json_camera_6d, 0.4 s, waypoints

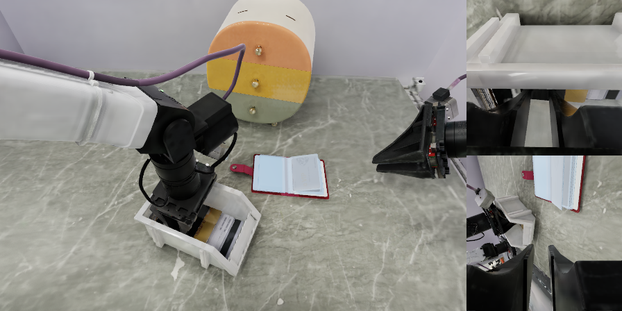R 255 8 501, -74 4 67, 55 61 57, 19. L -94 122 522, 1 56 83, 91 34 -24, 20. Camera 501, 3 -66 -75
{"right": {"position": [0.255, 0.008, 0.501], "rotation": [0.381, -0.792, 0.477, 0.548, 0.609, 0.573], "gripper": 0.019}, "left": {"position": [-0.094, 0.122, 0.522], "rotation": [0.417, -0.758, 0.501, 0.909, 0.339, -0.243], "gripper": 0.020}}

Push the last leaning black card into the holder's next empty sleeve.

{"right": {"position": [0.254, 0.008, 0.501], "rotation": [0.384, -0.792, 0.475, 0.555, 0.609, 0.566], "gripper": 0.020}, "left": {"position": [-0.086, 0.128, 0.517], "rotation": [0.429, -0.750, 0.504, 0.903, 0.343, -0.258], "gripper": 0.035}}
